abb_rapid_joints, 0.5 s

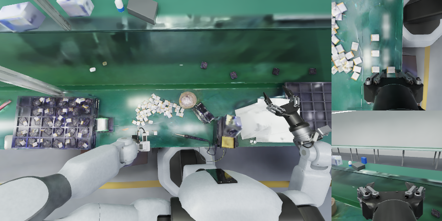R joints -96 62 70 135 40 -36 -28, 420 -318 251, 93 27 -25, 28 -96 0, 90. L joints 93 41 -10 -135 -42 23 11, 204 331 23, 0 0 -100, -100 1 0, 24. Camera 280 170 931, 11 -1 -99, -6 -100 0
T_ROB_R: MoveAbsJ [-96.3,62.1,70.4,135.2,39.7,-35.8,-27.5], vmax, fine, tool0;
T_ROB_R: g_MoveTo 89.8;
T_ROB_L: MoveAbsJ [93.0,40.6,-10.2,-135.4,-41.6,23.3,11.2], vmax, fine, tool0;
T_ROB_L: g_MoveTo 23.6;

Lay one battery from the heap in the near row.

T_ROB_L: MoveAbsJ [97.0,41.2,-11.7,-134.6,-42.9,23.3,8.6], vmax, fine, tool0;
T_ROB_L: g_MoveTo 36.3;
